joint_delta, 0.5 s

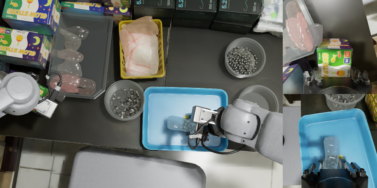R joints 2 40 -85 101 33 -28 -20, 314 -117 17, 0 33 -95, 100 -1 0, 38. L joints 49 -26 18 -112 46 29 71, 324 367 69, 15 24 -96, -95 30 -7, 73. Camera 157 -4 1268, 18 3 -98, 17 -98 0

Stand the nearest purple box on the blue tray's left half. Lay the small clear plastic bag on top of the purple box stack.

R508493501512501493496462 L493545479445472509530459
